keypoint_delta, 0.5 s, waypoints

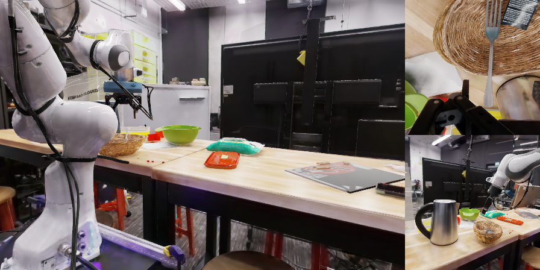R -329 82 1043, -8 93 36, -98 -1 -20, 76. Camera 238, 0 15 99, 100 -1 0

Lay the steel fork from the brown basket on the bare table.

R498586519458500486545502504
